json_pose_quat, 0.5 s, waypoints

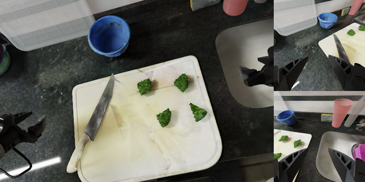R 362 -284 188, 68 22 -70, 25 -97 -7, 60. L 360 415 147, 63 -36 -69, -50 -86 -1, 69. Camera 97 -14 870, 36 10 -93, -16 -97 -17
{"right": {"position": [0.362, -0.284, 0.188], "rotation": [0.079, -0.917, -0.102, -0.377], "gripper": 0.060}, "left": {"position": [0.360, 0.415, 0.147], "rotation": [0.099, 0.886, -0.241, 0.383], "gripper": 0.069}}

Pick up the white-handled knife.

{"right": {"position": [0.396, -0.137, 0.162], "rotation": [0.055, -0.966, -0.026, -0.251], "gripper": 0.059}, "left": {"position": [0.274, 0.333, 0.092], "rotation": [0.092, 0.904, -0.254, 0.331], "gripper": 0.061}}
